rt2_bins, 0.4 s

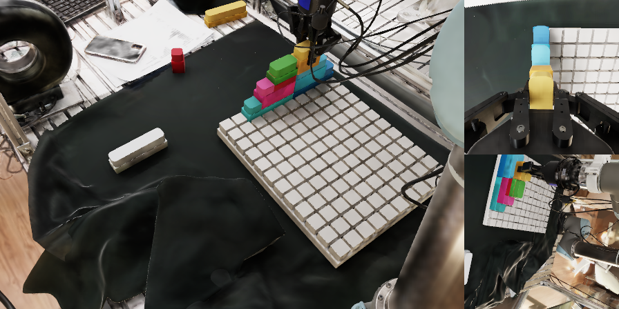R 557 -197 143, 0 0 -100, -100 9 0, 32. Camera 133 387 716, 45 -40 -80, -65 -76 2

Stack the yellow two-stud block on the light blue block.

0 128 128 124 128 128 128 254
